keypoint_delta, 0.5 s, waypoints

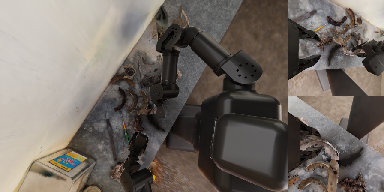R 120 973 126, 25 97 4, -96 25 -15, 40. L -21 913 -116, 20 88 43, 91 0 -42, 51. Camera 1087, 0 99 16, 100 0 0

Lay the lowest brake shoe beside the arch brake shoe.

R504546494456509516534489519 L500500501504501497496501502
